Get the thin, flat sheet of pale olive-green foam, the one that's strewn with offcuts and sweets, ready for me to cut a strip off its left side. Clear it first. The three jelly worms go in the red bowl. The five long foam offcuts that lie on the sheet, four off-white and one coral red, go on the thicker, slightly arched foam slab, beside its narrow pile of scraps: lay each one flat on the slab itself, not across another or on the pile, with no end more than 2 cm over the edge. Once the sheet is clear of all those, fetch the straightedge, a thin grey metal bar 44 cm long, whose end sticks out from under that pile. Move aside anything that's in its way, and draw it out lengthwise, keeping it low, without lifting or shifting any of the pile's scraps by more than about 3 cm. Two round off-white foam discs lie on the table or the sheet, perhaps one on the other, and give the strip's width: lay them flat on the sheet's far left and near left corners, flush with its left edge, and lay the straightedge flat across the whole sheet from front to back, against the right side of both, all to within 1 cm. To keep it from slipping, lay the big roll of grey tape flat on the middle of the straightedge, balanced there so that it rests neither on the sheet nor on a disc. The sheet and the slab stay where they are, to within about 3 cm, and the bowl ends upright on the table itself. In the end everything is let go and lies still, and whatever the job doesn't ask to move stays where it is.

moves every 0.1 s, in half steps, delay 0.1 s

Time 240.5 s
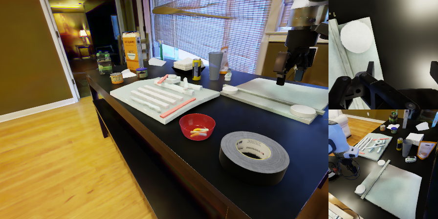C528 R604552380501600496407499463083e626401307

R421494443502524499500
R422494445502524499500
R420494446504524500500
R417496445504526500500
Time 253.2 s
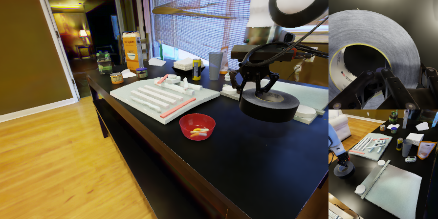C528 R568561374500600502415499552038e609405318

R542502598496514500490
R543504597496514500490
R543506597496514500490
R543506597495514498490
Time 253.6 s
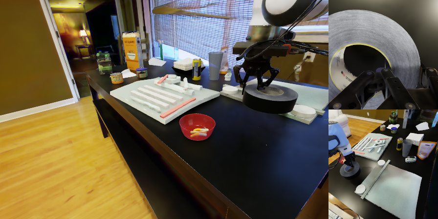C528 R576561386500600502420499560038e610406322

R543506597494514501490
R544506599494514501490
R544506599494514501490
R544506599496514500490
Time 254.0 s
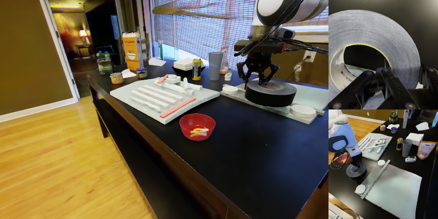C528 R584561398500600502426499567038e611409327

R544506599494514501490
R544508599494514501490
R544508599494514501490
R544510599494514501490
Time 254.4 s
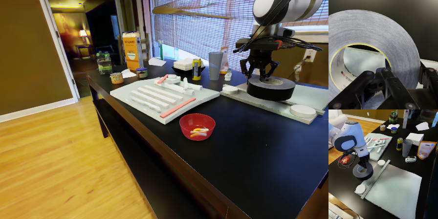C528 R592561411501600502432499574038e612411332

R544512599495514503490
R540516594495514503490
R536520587495512503490
R534530582495510503490
